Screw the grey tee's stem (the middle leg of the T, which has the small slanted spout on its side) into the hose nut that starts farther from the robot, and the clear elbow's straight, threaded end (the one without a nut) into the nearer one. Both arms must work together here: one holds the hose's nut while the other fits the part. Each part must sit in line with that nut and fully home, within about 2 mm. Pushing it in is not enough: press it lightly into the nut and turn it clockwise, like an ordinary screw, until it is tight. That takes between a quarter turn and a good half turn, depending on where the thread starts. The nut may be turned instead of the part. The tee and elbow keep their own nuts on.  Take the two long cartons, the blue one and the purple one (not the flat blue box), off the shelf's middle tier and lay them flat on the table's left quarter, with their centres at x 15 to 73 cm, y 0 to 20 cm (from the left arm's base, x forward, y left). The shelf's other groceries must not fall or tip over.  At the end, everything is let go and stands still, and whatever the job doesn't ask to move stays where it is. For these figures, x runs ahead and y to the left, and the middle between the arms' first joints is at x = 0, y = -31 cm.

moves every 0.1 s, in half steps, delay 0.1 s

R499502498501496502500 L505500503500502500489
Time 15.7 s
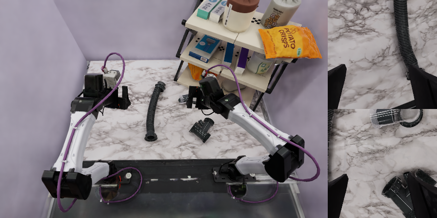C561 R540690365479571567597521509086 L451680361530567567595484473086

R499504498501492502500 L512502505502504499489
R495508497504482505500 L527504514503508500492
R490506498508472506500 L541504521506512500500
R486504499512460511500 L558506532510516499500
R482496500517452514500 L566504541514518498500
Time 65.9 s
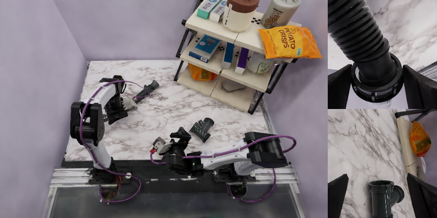C561 R515706330473527592542417537085 L426720358486599492535497406067

R527514519523498447500 L463522562506568495490
R527512519523498447500 L469532563503566495490
R525510518523498449500 L475538560500562494490
R519510513518498462500 L486532548499548496490
R516508510514500470500 L495526546503538495490
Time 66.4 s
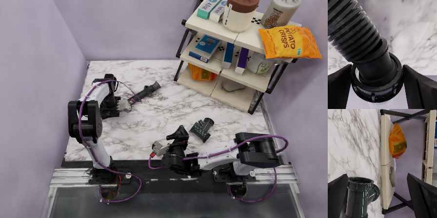C561 R518707333478522595513404525085 L418725368487599497504498400067

R515506508512500474500 L500518544505530493490
R515508508510500478500 L503520541505526493490
R516512507507500481500 L508520535505522493490
R514512504506500485500 L512520529502518493490
R511512504505500491500 L516520526502514493490
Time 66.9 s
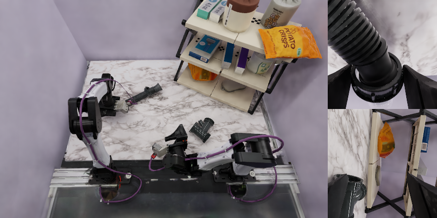C561 R519706334480519596498402519085 L414727373487599499492498400067

R513514503505500491500 L515524524502512493490
R514516504504502492500 L515524521502510493490
R513514503502502493500 L517522520504508492490
R511514504 L518522521504508492490
R510514502 L520522520504506492490
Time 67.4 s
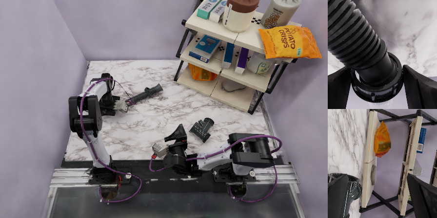C561 R519706334481518597494402517085 L413729375487599499489497401067

R510514502 L520520520504506492490
R508514501 L521518516504506492490
R507510499 L523518515504508492490
R503504500 L523518515504508492490
L522518513504506492490
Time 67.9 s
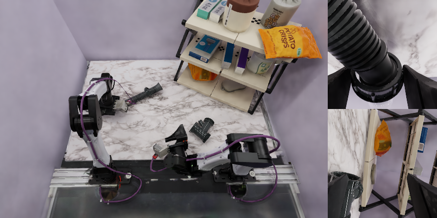C561 R521708335482518597492402517085 L413729376487599499489497401067

L520518512504506492490
L518516506501504492490
L517512499498504491520
L516510494496502493520
L514508491496502495516
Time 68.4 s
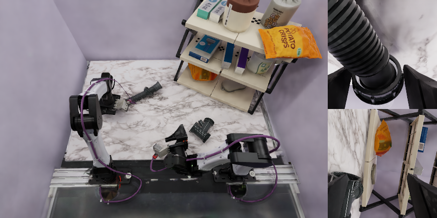C561 R521708335482518597493402517085 L415731379491600502487501401077

L495498488497498505500
L484492484495498509500
L480492485496496511500
L481490490498496510500
L484490490498496510500
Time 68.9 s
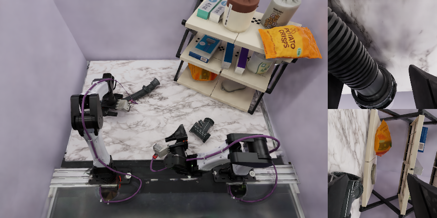C561 R521708335482518597493402517085 L417733379494600502485501401085

L488490492500498506500
L494492492
L495492494
L499492496
L499490498
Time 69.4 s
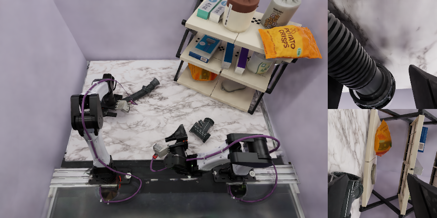C561 R521708335482518597493402517085 L416733378492600501485499401085

L499492498
L500494500
hold
hold
hold
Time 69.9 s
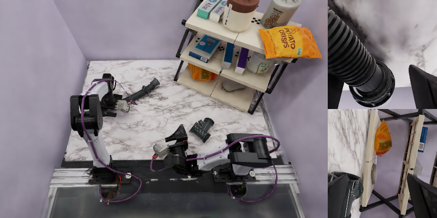C561 R521708335482518597493402517085 L416732377491600501485500401085

L501490502
L501480502
L507454502
L511430504
L534410506505494496491
L552404506508492494491
L578422500508490491493
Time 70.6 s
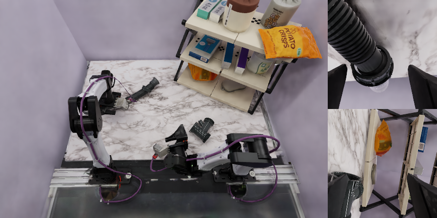C561 R521708335482518597493402517085 L417723376491600501487499401080

L594446494507488486500
L594466494506484485500
L597474497509482482500
L599472503510480481500
L604470506515480480500
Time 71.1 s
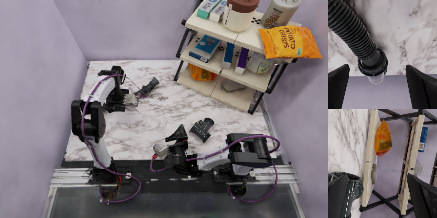C561 R521708335482518597493402517085 L432714374494600502493502400077

L580474511513484481500
L583476512513482481500
L586476512513482481500
L601474512515480480500
L587476513513486481500
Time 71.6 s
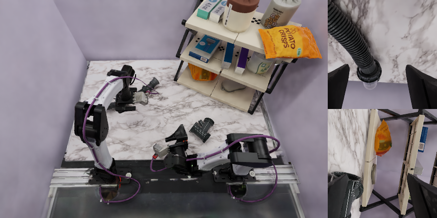C561 R521708335482518597493402517085 L446712372499600506503506400077

L588476512513484478500
L590478514513482478500
L604476512515480477500
L591478515513486478500
L596480518515486477500
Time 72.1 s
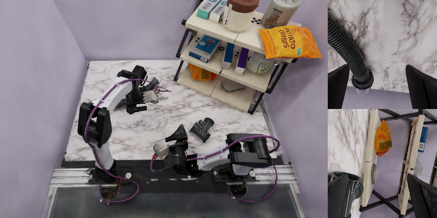C561 R521708335482518597493402517085 L460709369504600509511508401077

L596482521515482474500
L611482524517480473500
L599484524516486476500
L604488525515484474500
L604494525514482473500
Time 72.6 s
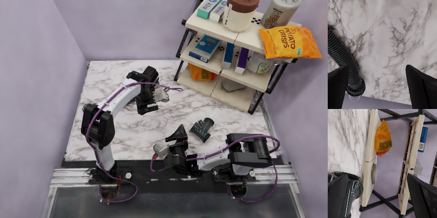C561 R521708335482518597493402517085 L473707367510599514520512403077

L617494524514480473500
L601496527511486475500
L607502525511484475500
L608510527508480475500
L621514523508478472500
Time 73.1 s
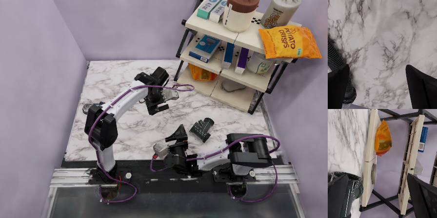C561 R521708335482518597493402517085 L486704366516597519531514406077

L607512525508484475500
L609512524509482474500
L610512525508480472500
L627512527510476471500
L608512527509482474500
